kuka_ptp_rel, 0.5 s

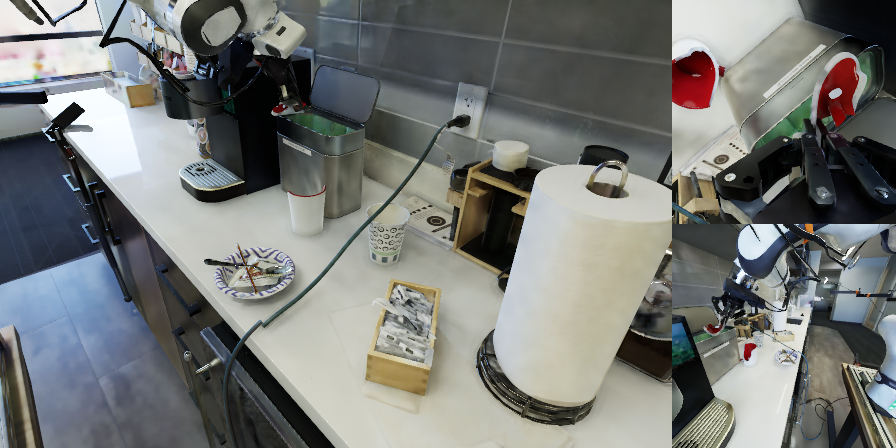R joints 36 16 -25 -103 20 150 33, 735 180 269, 51 19 -84, 45 77 45, 7. Camera 254 -579 520, 52 67 -53, 79 -61 1

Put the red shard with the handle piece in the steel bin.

PTP_REL {A1 -3.17, A2 7.69, A3 3.18, A4 9.65, A5 4.25, A6 -2.68, A7 3.88}
GRIP(0.0)
